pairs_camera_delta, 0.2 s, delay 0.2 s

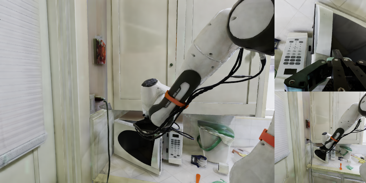R 90 243 815, 12 82 56, -96 -4 26, 1. Camera 568, 1 -99 -11

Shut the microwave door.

position x=+45 y=-7 z=+61 rotation rx=+2.1 ry=+0.3 rz=-0.7 grip=-1
